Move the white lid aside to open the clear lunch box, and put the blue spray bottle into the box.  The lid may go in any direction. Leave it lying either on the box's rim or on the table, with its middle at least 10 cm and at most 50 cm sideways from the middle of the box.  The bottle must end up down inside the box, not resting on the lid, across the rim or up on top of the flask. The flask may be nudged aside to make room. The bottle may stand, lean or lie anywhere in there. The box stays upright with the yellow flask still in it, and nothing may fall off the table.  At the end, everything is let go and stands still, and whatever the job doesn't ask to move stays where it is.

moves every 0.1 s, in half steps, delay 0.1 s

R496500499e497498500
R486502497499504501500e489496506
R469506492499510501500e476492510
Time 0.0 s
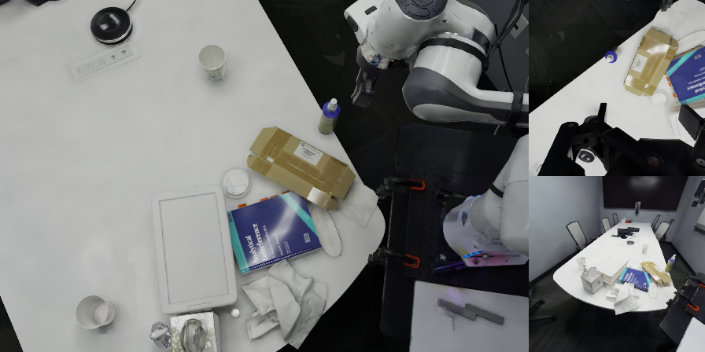C572 R556738380494598518478516404088e668667315

R447510485497518503500e459486516
R423514478496526504500e440480525
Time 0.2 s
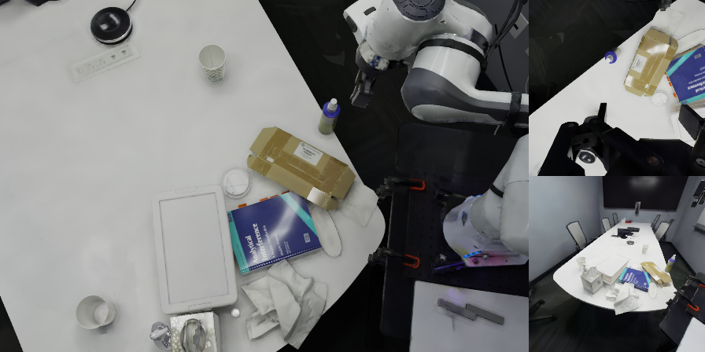C572 R555739379495598518476516404088e667666316

R401518470494532506500e420476531
R382524463494536506500e400476534
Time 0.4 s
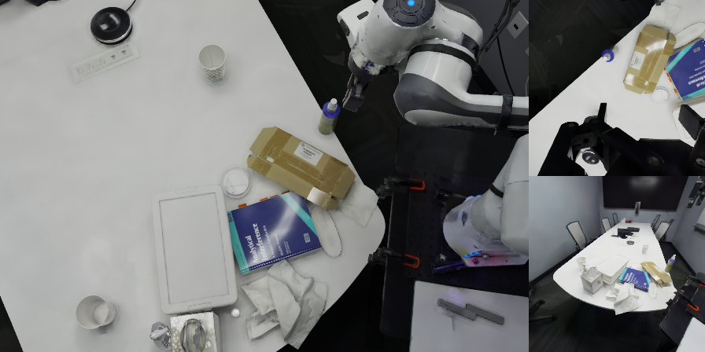C572 R551740377495598517470515406088e664665317

R368532458492540506500e385476536
R358542448492546506500e372480534
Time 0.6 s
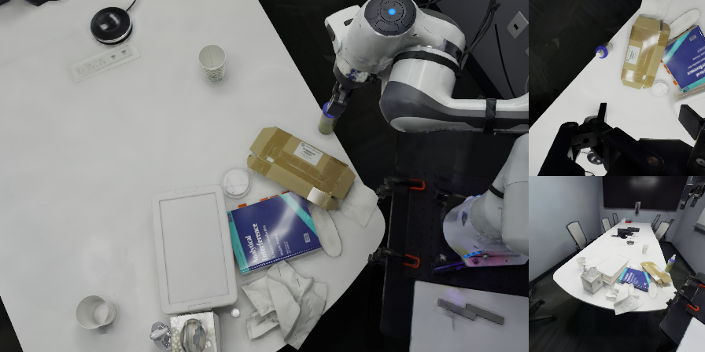C572 R544743374494598517462513409088e659664319

R349552440490550504500e359486533
R343562429490552504500e352494529
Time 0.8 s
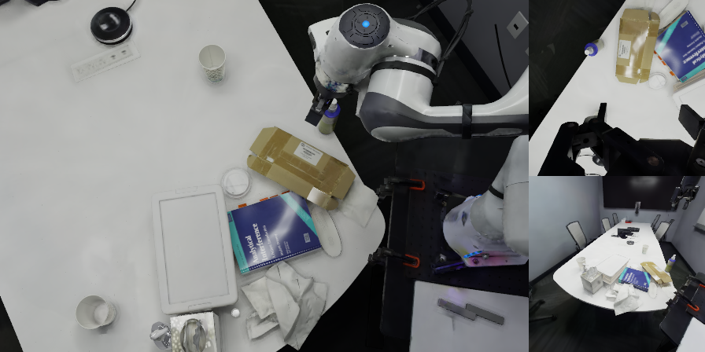C572 R535746370495599515451511413088e651662321

R340572417489554506500e346502523
R343580409489554506500e343512518
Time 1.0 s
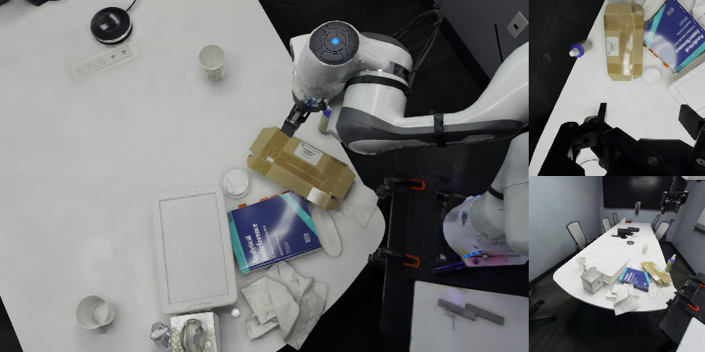C572 R525751364495599514441508420088e642662323

R347590399487556504500e343520509
R354596392489556503500e346530504
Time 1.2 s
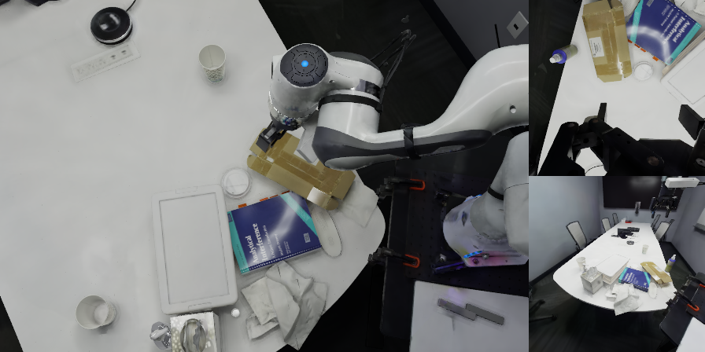C572 R515758357496599512430505429088e632662324

R363600386487556502500e350538499
R374604383487556502500e357546492
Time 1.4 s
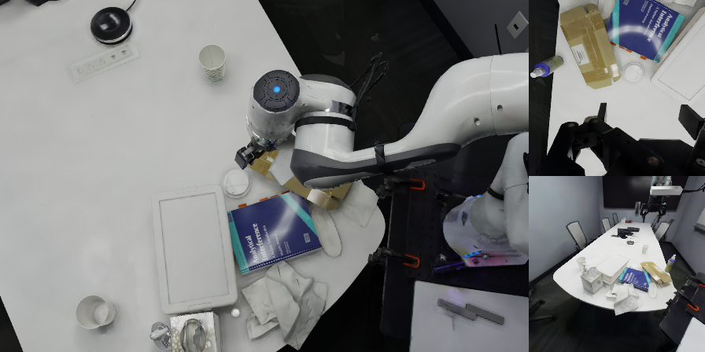C572 R505765348496599510421503439088e621664324

R385604383487554502500e365552486
R398604387489552500500e378554482
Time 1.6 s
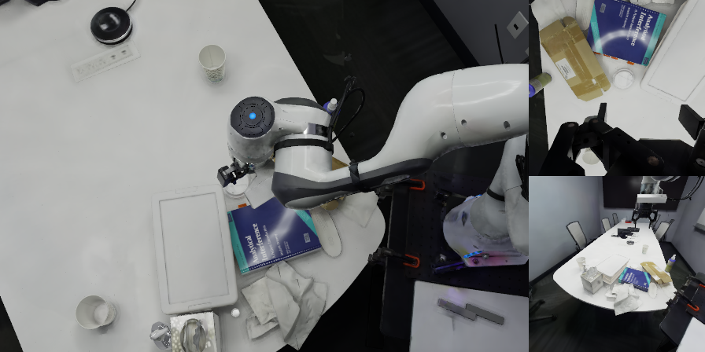C572 R497774338497600507414501450088e612667324

R411598394490548499500e389556479
R424590401490544499500e404556479
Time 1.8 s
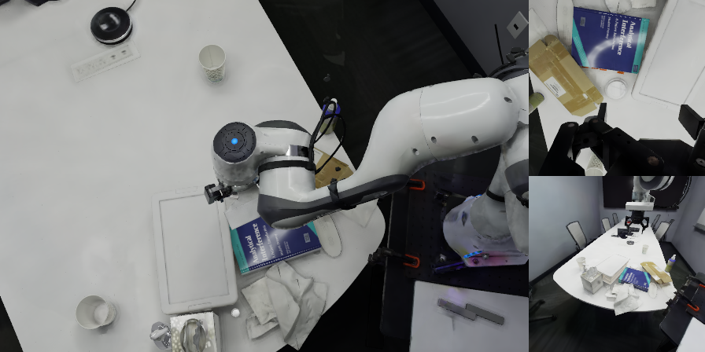C572 R492782330499600505408501461088e604670322

R434580410492538500500e418552478
R445566424494532500500e433546480
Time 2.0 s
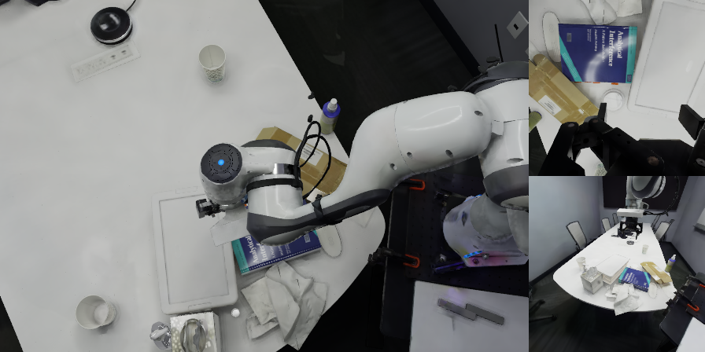C572 R487789322500600503404501471088e597674321

R455548440494526500500e449538484
R465530458494520500500e464526488
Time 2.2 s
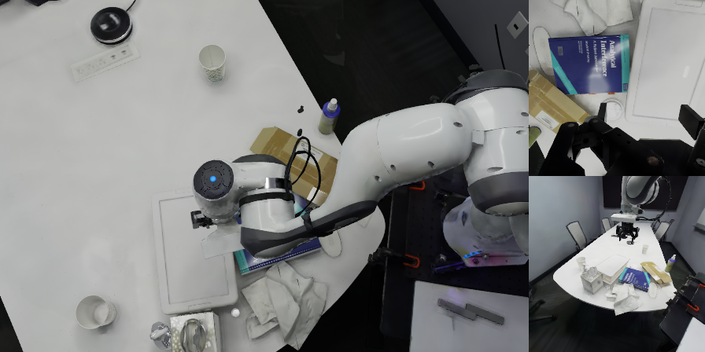C572 R485795317501600502403501478088e592677319

R474512475496514501500e479516493
R479500488497508503500
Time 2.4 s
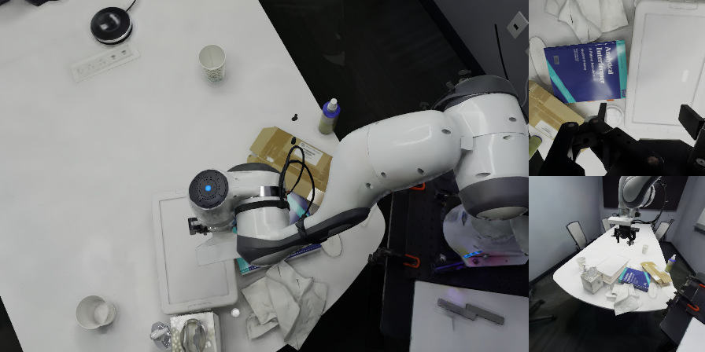C572 R483798314501600501402501482088e590679319

R483494492497506503500
R486494492
